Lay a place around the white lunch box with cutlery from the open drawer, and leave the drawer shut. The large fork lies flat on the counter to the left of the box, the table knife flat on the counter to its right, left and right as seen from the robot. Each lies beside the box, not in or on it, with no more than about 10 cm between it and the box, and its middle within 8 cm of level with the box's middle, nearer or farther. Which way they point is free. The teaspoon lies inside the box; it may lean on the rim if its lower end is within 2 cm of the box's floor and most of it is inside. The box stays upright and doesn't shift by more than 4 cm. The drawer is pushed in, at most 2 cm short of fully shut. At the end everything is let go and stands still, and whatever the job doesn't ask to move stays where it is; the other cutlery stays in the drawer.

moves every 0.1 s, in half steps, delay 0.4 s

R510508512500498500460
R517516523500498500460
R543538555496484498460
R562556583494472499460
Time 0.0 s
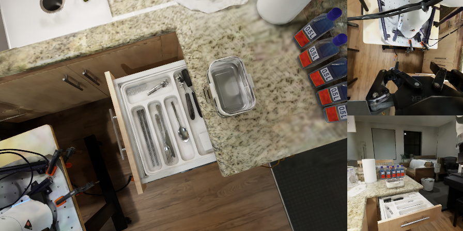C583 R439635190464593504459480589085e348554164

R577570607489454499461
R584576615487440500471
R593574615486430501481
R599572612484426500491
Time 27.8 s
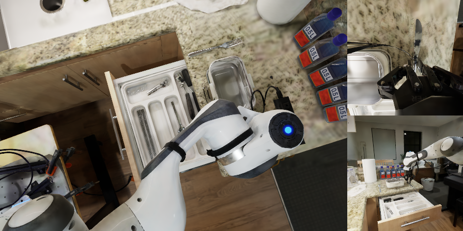C583 R567690259513599504526500404024e453603200

R345490451503570504500
R344506460504576505500
R346508465507578504500
R351508477507580504500
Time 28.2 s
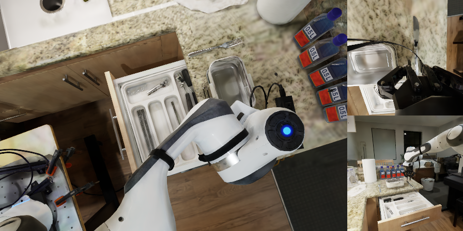C583 R558678259513599505512504401024e449590195

R357508483505580503500
R368510497504582502500
R377514509504582500500
R389520525504582500500
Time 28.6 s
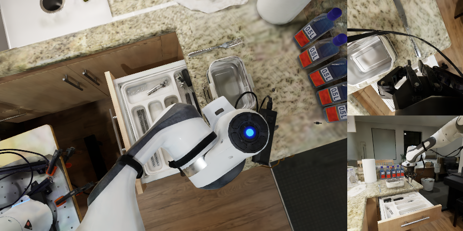C583 R538679259510599505470508405024e439575190

R400526535507582499500
R415540532507580499500
R427554527507578499500
R445574514505566498500
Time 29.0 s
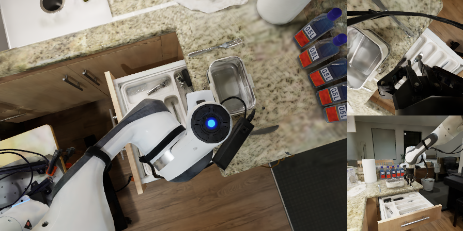C583 R524681263509600504438508422024e433568192

R459588505505552498500
R475592496504532497500
R485592490504518497500
R494572486502508496500
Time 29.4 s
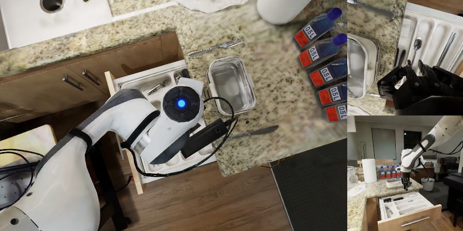C583 R512687271509600503413509452024e430567198

R497552485
R498528487
R498510490
R498502492
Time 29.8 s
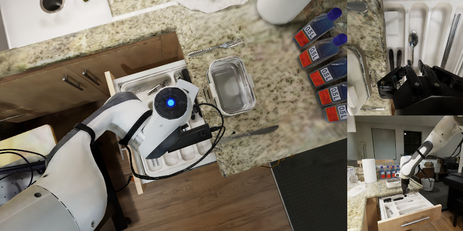C583 R508700273508600503406509468024e432570201

R498500490
R498500490
R497500489
R492500489
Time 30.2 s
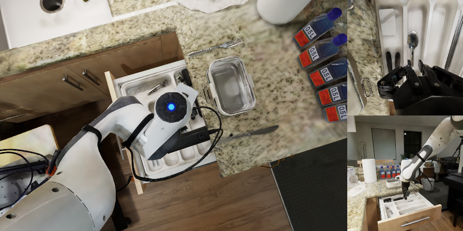C583 R508705272508600503405508469024e434573202

R491498491
R493494492
R494492494
R497490496
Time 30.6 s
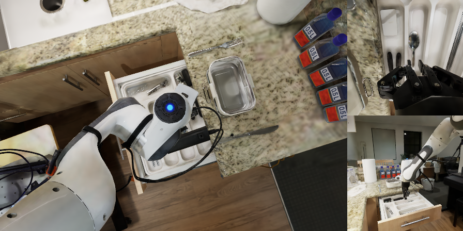C583 R509706272510599504405510469024e434573202

R499494497
hold
hold
hold
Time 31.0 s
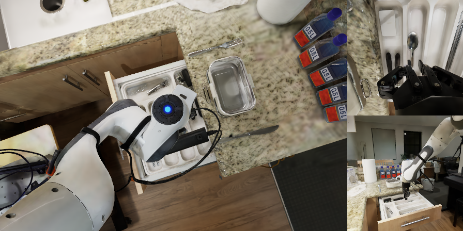C583 R508705271510599504406511469024e434572202

hold
hold
hold
R504514502
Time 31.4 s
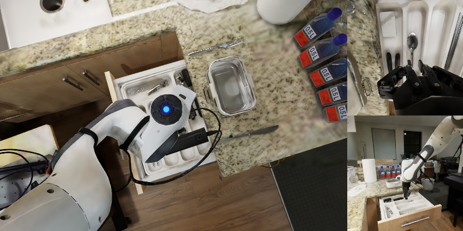C583 R508705271510599503406511469024e433572202

R507526504
R511542506
R511554508
R514560512
R518562514
R519554515
R518546517
R518536517
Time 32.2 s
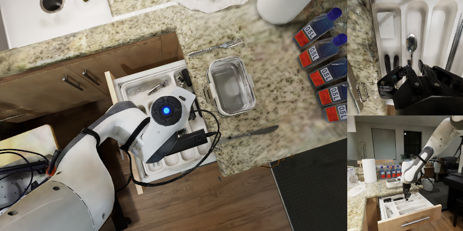C583 R508708270510599502405510469024e434573203

R518530517
R515526515
R511522513
R510520512
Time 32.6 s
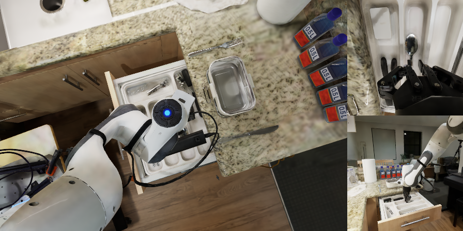C583 R508715270510600503405510469024e437577204

R508516511
R508514511
R508514511
R508514511
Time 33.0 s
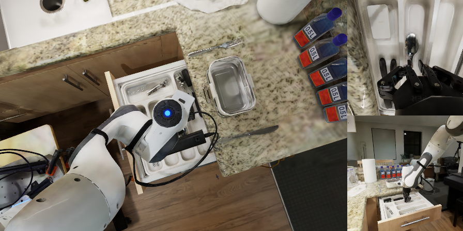C583 R508717270510599503405510469024e438578205

R508514511
R509512509
R508510506
R508506506
R505502503
hold
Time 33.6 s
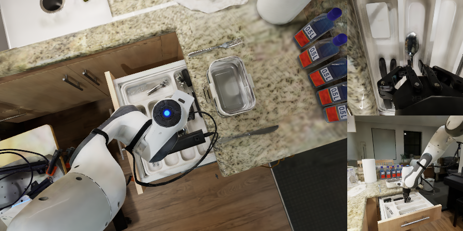C583 R508718270510599503405510469024e438579205

hold
hold
R500498500499500502476
R500498500499500502476
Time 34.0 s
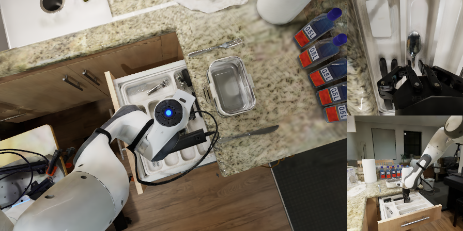C583 R509719271510599504406511469024e439580205

R500498500499500502480
R498500499499500502490
R498498499499500502493
R496498498499500502493
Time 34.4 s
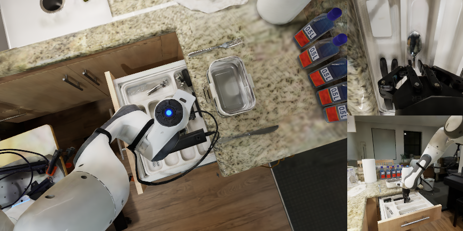C583 R509719271510599504406511469015e439580205

R496498498499500502493
hold
hold
hold
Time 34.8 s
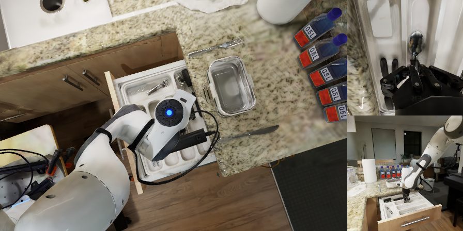C583 R509719272510599504405511469007e440580205

hold
R496490500
R496480498
R493452496
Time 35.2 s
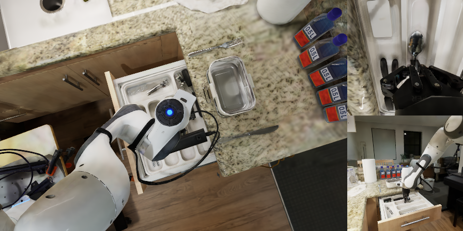C583 R509719271510599503405510469007e440580205

R490422493
R490382490
R487350486
R493332487503504499493
R499326488506508501493
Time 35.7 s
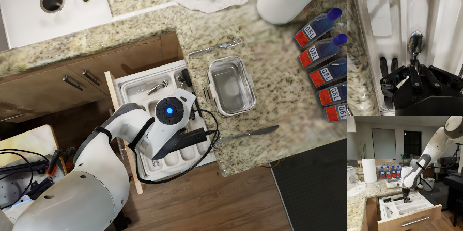C583 R509717272509600503405510469007e439579205

R510330494512514502493
R519338499514516503493
R544352512516520504493
R563366527518520505493
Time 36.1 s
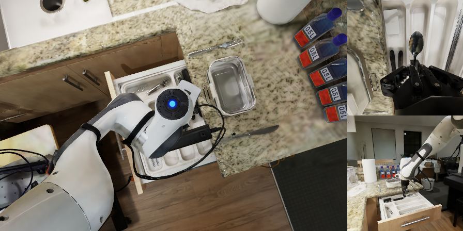C583 R510698274509599505405510472007e433571202

R590396548520522506493
R611424564522522505493
R630460579521524507493
R643492590523526508493
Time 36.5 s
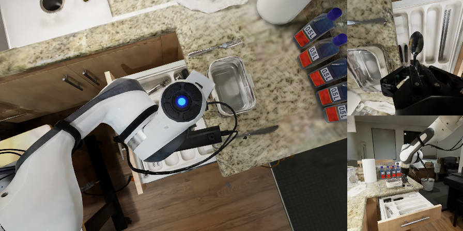C583 R514674276508599511402510482007e426564198

R646520596522526510493
R649536595520524509493
R627562581515518506493
R609578567511514501493
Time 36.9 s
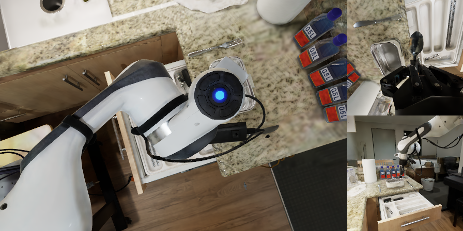C583 R528660283509598519401510493007e430568199

R580584545505510498493
R556584527502506496493
R538572514500504496493
R528556506498504495493
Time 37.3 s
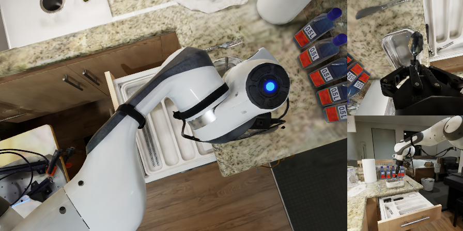C583 R545666296506596527400505504007e444588207

R526536502499504493493
R526524502500504491493
R524516502498502490493
R521514500498502490493
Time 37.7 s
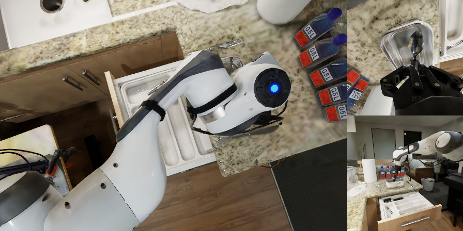C583 R549678299504596528400502506007e448600212

R517514498498502490514
R515514497498502490509
R514514496498502492508
R514512496498502492500
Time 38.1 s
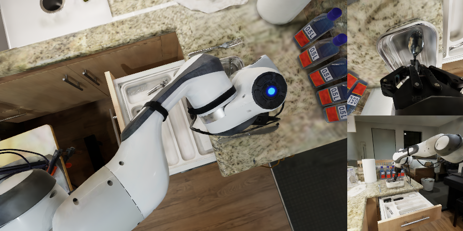C583 R549682299504596529400502506007e449602212

R514510494498502492500
R514508494498502492500
R514508494498502492500
R512508495497502494500
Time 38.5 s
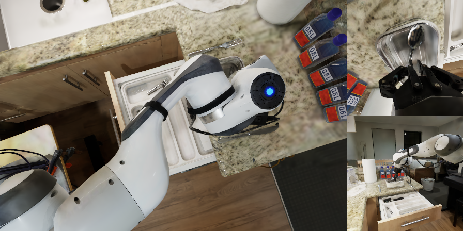C583 R549682300504596529400502506016e449602212

R506504497
hold
hold
hold
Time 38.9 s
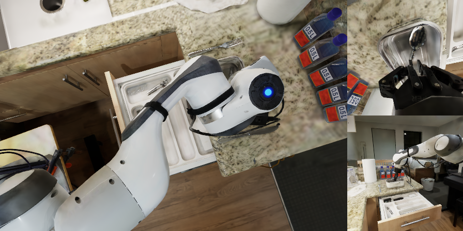C583 R551683299506596528400505507016e449602212

hold
hold
hold
hold
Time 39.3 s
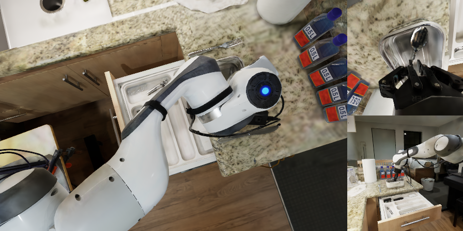C583 R551684299508596528400506507016e449602212

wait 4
R497482496
R498466492
R483426482
R466392470
R415404459499504506500
R407434462498504508500
R360466457497510510500
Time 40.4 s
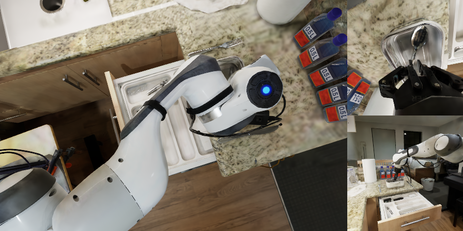C583 R552680299509596528401508508016e448599211

R334500454497524510484
R308520452496538512484
R295532443492548514487
R290538435492554514500
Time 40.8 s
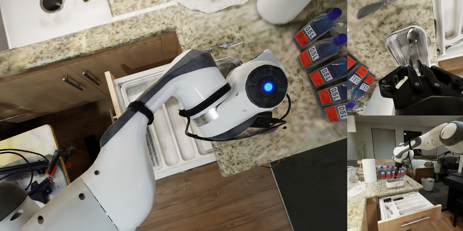C583 R546667296510596527401508510016e443587208

R298542428491558513500
R307542429492558511500
R312542431490560510500
R318542437493560510500
